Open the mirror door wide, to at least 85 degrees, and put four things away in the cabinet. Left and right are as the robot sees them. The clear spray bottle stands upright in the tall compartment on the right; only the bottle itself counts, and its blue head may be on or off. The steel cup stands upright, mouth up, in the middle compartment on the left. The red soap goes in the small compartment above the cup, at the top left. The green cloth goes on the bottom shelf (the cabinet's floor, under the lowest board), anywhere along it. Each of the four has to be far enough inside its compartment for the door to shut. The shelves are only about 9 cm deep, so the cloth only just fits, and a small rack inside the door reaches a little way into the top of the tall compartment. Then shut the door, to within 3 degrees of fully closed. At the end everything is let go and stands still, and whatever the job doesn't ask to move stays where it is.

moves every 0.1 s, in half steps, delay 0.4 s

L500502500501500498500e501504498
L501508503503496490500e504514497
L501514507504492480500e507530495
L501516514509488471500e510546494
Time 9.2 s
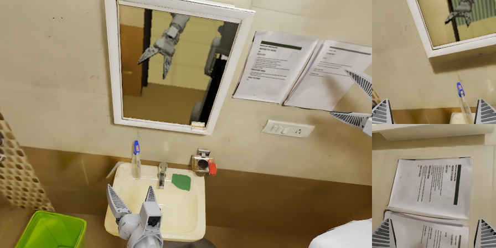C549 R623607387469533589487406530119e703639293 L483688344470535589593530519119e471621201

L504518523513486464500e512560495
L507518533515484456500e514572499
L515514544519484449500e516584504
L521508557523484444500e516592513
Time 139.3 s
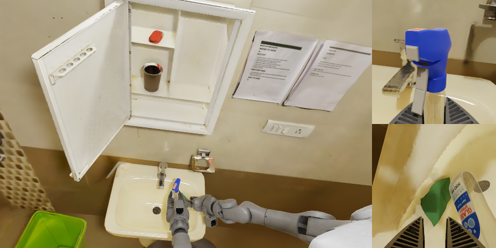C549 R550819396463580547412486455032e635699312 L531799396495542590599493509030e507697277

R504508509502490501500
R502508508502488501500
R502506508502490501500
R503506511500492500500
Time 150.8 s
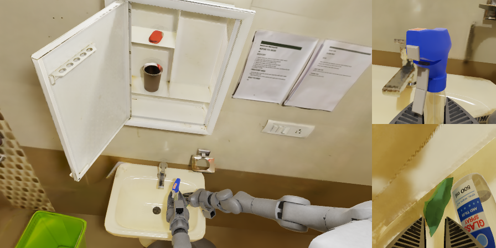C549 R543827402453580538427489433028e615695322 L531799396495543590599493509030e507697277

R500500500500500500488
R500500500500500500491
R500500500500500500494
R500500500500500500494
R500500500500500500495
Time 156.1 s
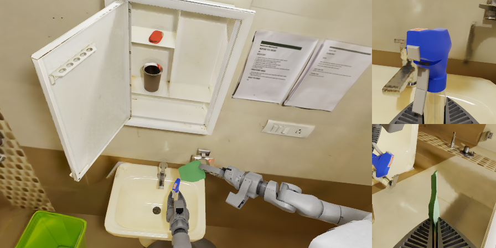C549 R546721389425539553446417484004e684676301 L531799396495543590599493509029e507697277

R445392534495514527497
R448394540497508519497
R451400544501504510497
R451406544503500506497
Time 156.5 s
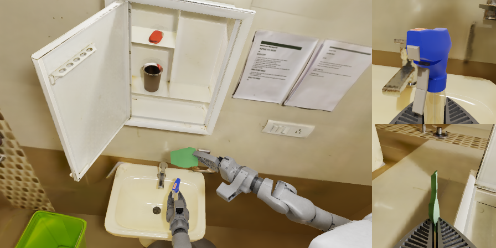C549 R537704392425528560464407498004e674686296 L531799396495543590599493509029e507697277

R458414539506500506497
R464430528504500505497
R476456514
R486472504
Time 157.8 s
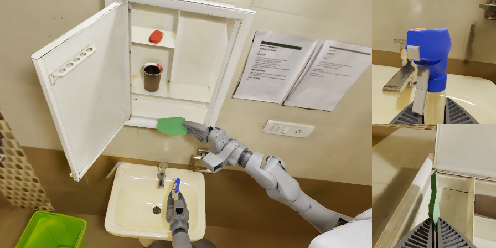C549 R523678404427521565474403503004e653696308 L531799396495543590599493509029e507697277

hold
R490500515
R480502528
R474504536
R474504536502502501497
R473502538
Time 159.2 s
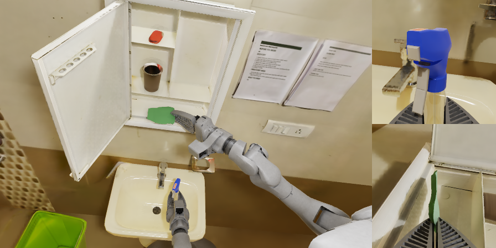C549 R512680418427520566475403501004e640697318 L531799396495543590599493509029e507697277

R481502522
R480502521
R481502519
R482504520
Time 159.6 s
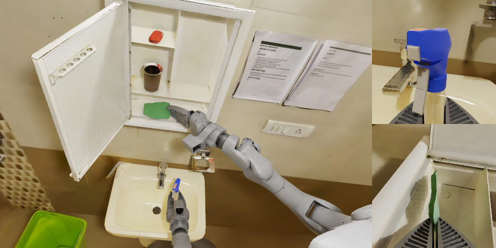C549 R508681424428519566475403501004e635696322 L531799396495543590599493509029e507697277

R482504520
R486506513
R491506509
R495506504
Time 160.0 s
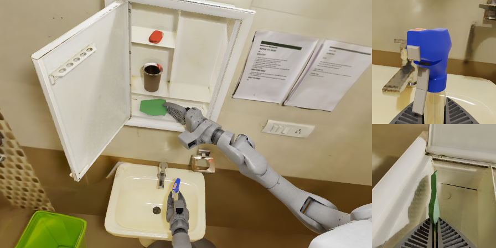C549 R504681428428519566475403501004e631696324 L531799396495543590599493509029e507697277

hold
R498502499500500500515
R498500499500500500515
R500500500500500500512
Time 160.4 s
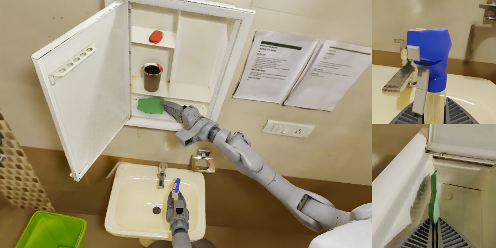C549 R502683431428519566475403501004e629695326 L531799396495543590599493509029e507697277

hold
hold
hold
hold
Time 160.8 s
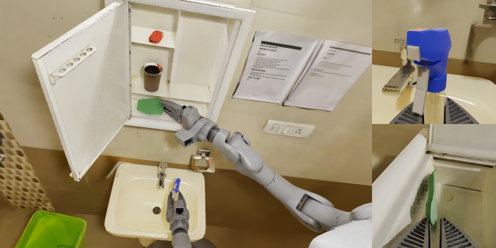C549 R502683431427519566475403501016e629695326 L531799396495543590599493509029e507697277

R502506501492504493500
R502512501485508485500
R509502496486510488500
R516498495492508493500
R515498494496506495500
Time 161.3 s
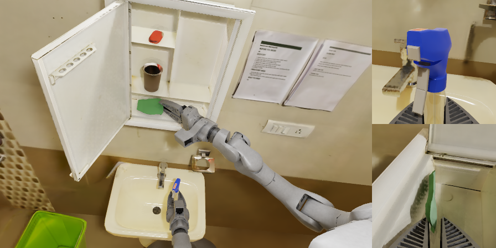C549 R502683431428521566474404502017e628695326 L531799396495543590599493509029e507697277

R514502496497506496500
R512498495498506499500
R512500495
R510506494498504499500
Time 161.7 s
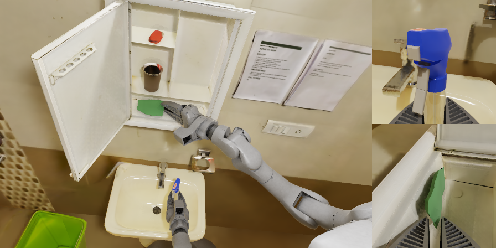C549 R504685431434532568467406511017e625694328 L531799396495543590599493509029e507697277

R513512493496504498500
R510514490494504499500
R511514492
R506512494
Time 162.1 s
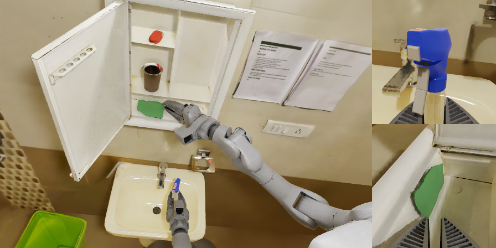C549 R506683430437532570466407512017e624694327 L531799396495543590599493509029e507697277

R505514496
R505514496
R505512496
R505512496
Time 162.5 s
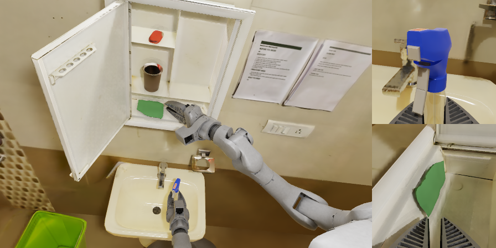C549 R508683430438533571466407514017e624694327 L531799396495543590599493509029e507697277

R504508497
R503506499
hold
hold
hold
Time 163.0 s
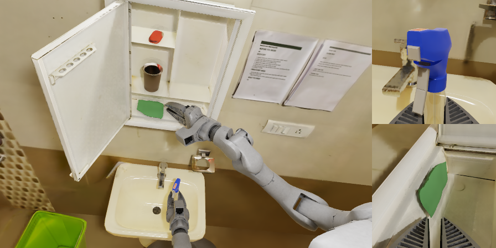C549 R508684429438534571466407515017e624695326 L531799396495543590599493509029e507697277

hold
R514494487
R527488471
R538476459504502502500
R541472454505504503500
R527484467
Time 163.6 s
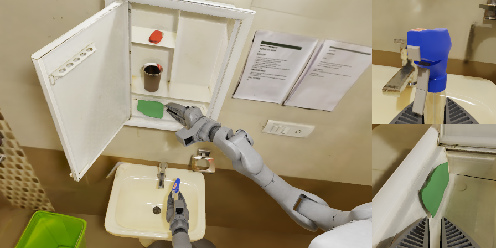C549 R509685428438534571466407515017e625695325 L531799396495543590599493509029e507697277

R527478462504504505500
R540464451510506507500
R533472447507504508500
R526482457504502505500
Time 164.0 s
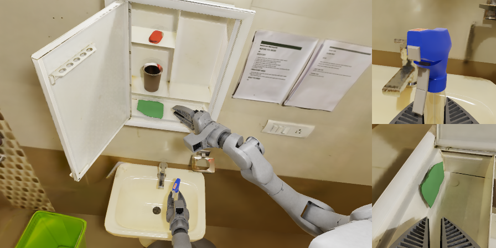C549 R516680421439532573467406513017e631697320 L531799396495543590599493509029e507697277

R511490476
R501500489
R497502496
R497502496
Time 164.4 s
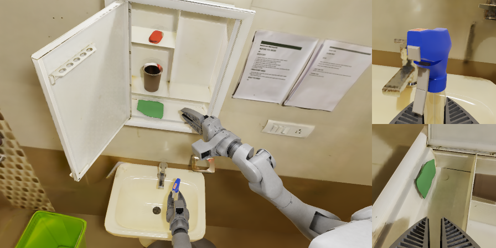C549 R523673413441525577472404509017e636699313 L531799396495543590599493509029e507697277

R497502496
R497502496
R497502496
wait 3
R507510495497502501500e505502491
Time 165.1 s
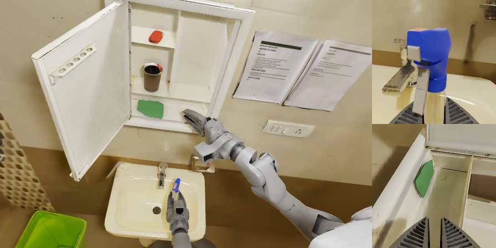C549 R524672412441524577472404509017e637699311 L531799396495543590599493509029e507697277

R529532484494506499500e517504468
R557562467489514499500e536504438
R583586447485518499500e553502411
R604600429480522498500e565492389
R619600412476524498500e570480379
R624592401475526500500e573466378
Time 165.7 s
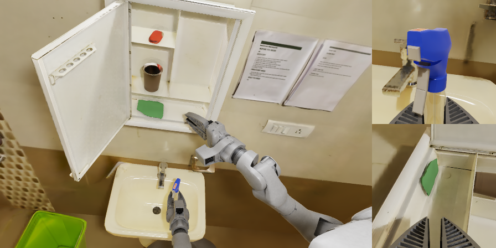C549 R528676409444526578473405512017e640699307 L531799396495543590599493509029e507697277

R623576399477524501500e571454382
R614562403477522501500e566446392
R599546415478520502500e552446412
R578534433483516502500e540454435
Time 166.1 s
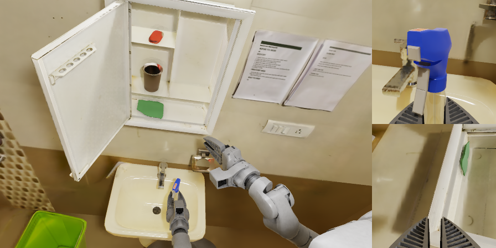C549 R550693395457536583476407528017e652697286 L531799396495543590599493509029e507697277

R548520458489510499500e526470462
R519510481496504500500e509488484
R504502497
hold
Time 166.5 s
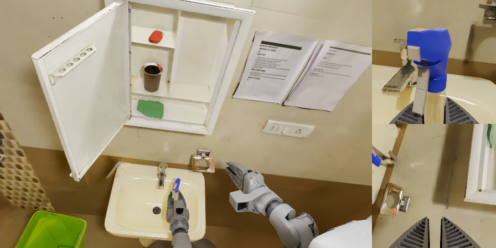C549 R571703378469547583483412544017e663688267 L531799396495543590599493509029e507697277

hold
hold
L498474499
L495450497
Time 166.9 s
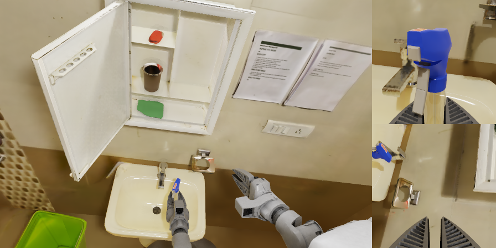C549 R576705374472550582484413548017e666685263 L531799396495543590599493509029e506697277

L493430492
L492422489502504501490
L489406492502508501490
L485398494501510503490
L484392496501512503490
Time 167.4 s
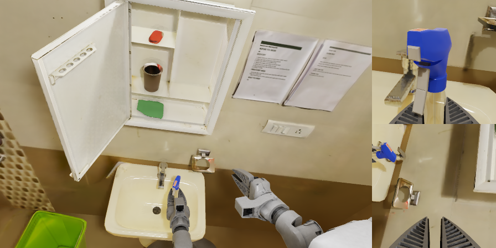C549 R576705374472550582484413548017e666685263 L530792396495542590599492509029e500696272

L484392496501512503490
L484390496501512503490
L486390497502512501490
L488390498504512502490
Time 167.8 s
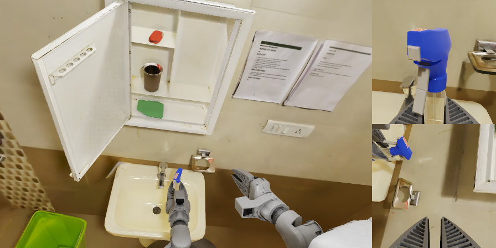C549 R576705374472550582484413548017e666685263 L529772396500541591600493503029e484690263

L488390498503514504490
L487390500501514503490
L486386504503514504490
L488386505503516504490
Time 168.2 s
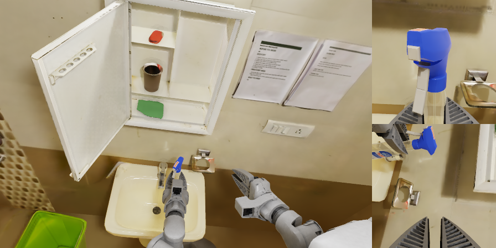C549 R576705374472550582484413548017e666685263 L526749396507540592600493495029e469679259

L489388503503516504490
L488388505504514505490
L488388505503514504490
L488388505503514504490
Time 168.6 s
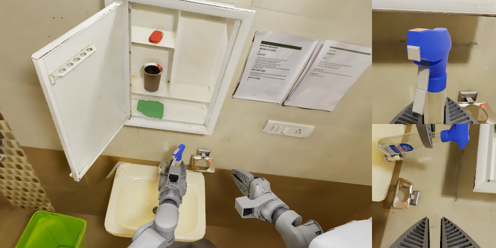C549 R576705374472550582484413547017e666685263 L524726396515539591599494486029e458664257

L488388505504514505490
L487388507503514504490e493402483
L486386508503512504490e503422474
L492414498498510504490
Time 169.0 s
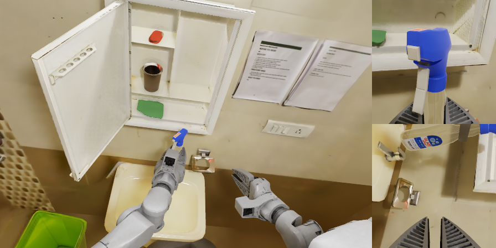C549 R576705374472550582484413547017e666685263 L522703397524537590597495476029e451644256

L492424498495510502490
L490420501496508500490e503486481
L487410507499506502490e500488491
L489394512502508501490
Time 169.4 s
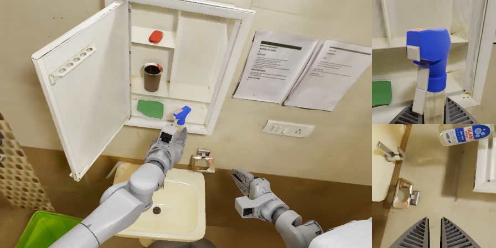C549 R576705374472550582484413547017e666685263 L520676400532534589594499467029e449626253

L487378516504508502490
L483374518505506503490e493482517
L483360518507506504490e487504532
L492358523508506502490
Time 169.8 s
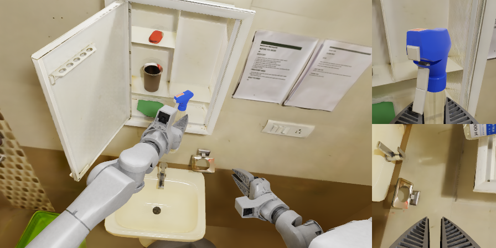C549 R576705374472550582484413547017e666685263 L518659400537536585592498461029e450620250

L502362526509506500490
L512378529509504500490e489520587
L518396530506502501490e494508590
L527422526
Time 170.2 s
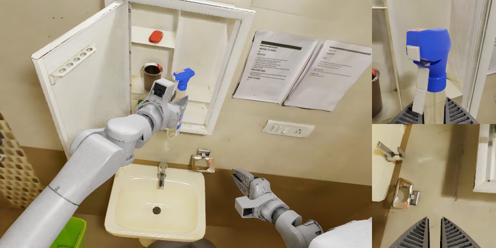C549 R576705374472550582484413547017e666685263 L516639403541538583590498457029e449618255

L519426524
L511454513
L508478502
L503496499
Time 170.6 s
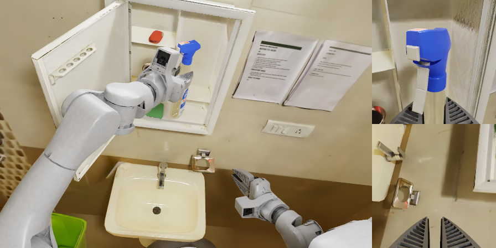C549 R576705374472550582484413547017e666685263 L517620409542536583590499456029e447620270

L503500499
hold
L512500516
L520502534
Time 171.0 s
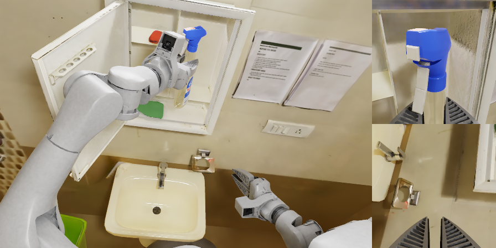C549 R576705374472550582484413547017e666685263 L518613411542535584589500455029e447618276

L523498542
L524496543
L524496543e508486539
L524494543e510484535
L522482544
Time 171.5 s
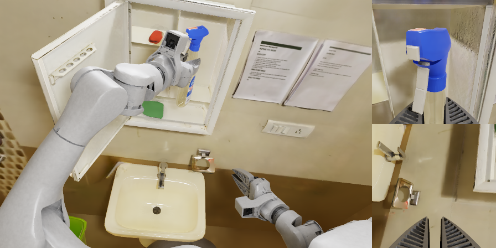C549 R576705374472550582484413547017e666685263 L521614415542535583589499455029e448618281

L524488545
L523494542
L521494541
L514498533
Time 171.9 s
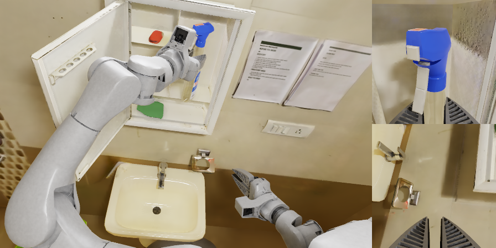C549 R576705374472550582484413547017e666685263 L526615424542536583589500455029e450617289

L510502524
L504506514
L501508507e497496496
L500506504e498494495
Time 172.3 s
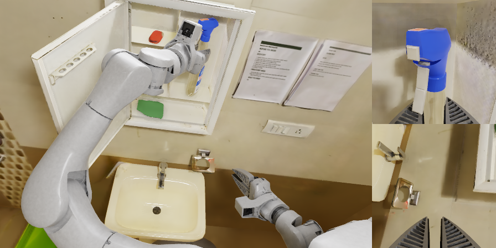C549 R576705374472550582484413547017e666685263 L530616432542535583589500455029e453617297

L497500501
L497502501500500500522
L497502501500500500522
L497502501500500500515
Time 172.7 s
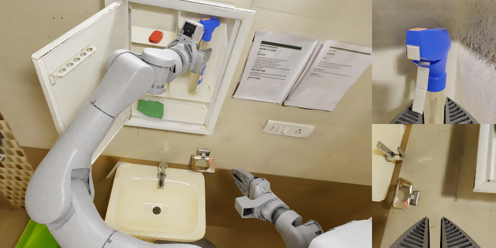C549 R576705374472550582484413547017e666685263 L531617435543535584589499455029e453617298

L496502503
L497500501
hold
hold
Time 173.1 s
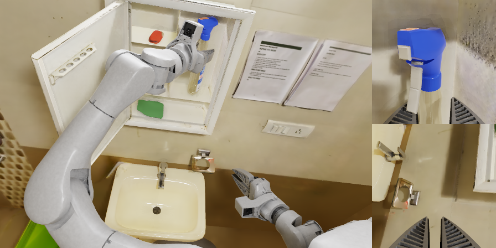C549 R576705374472550582484413547017e666685263 L531617434543535583589499454048e453616298

L490500481
L482498463
L474482447
L467468439
L463462434
L464458433
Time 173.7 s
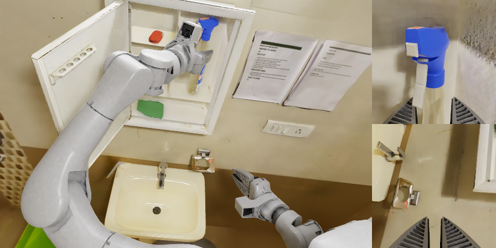C549 R576705374472550582484413547017e666685263 L529617432543534584589500455049e452616295

L463456434
L464458437
L473466449
L481476460e499476456
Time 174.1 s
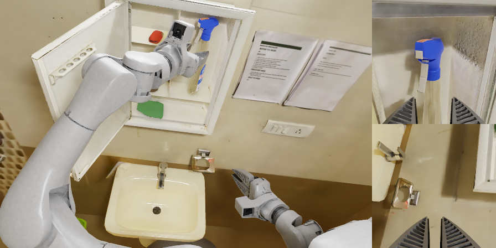C549 R576705374472550582484413547017e666685263 L524610420544534583589499454049e449614285

L492488477e501482473
L498490492
L504496497
L504498497
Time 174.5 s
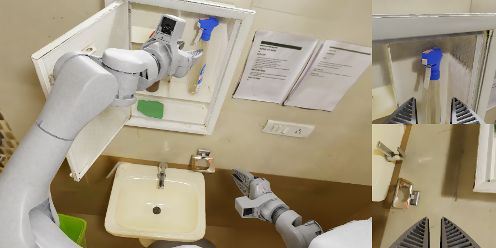C549 R576705374472550582484413547017e666685263 L517602409543535583589499455049e447610275

L504498497
L504498497
L504500497
hold
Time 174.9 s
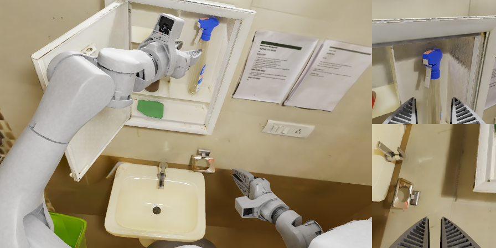C549 R576705374472550582484413547017e666685263 L516601407543535584589499455049e447608272

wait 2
L503500499e500502500
L511502497501502498500e500506504
L521506495500506496500e498516508
L533516493498510492500e500524513
L541518491499512490500e498532517
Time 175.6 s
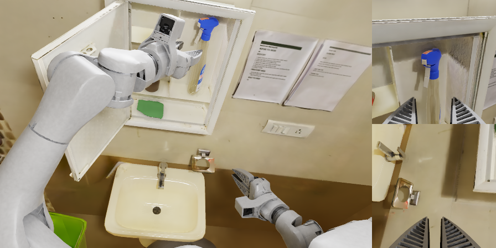C549 R576705374472550582484413547017e666685263 L517601407543535583589499455049e447608272

L545522488498514487500e498542517
L548524483497514485500e499552518
L548522478498514483500e501562514
L547524473496516477500e503572511
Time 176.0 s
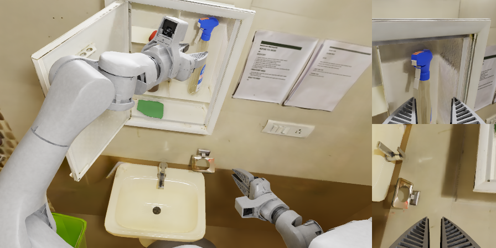C549 R576705374472550582484413547017e666685263 L522601405548532581587496450049e447612273

L540524469496516473500e504582505
L526522469497514471500e509590496
L510522469497512469500e512594486
L492520468498508467500e518598476
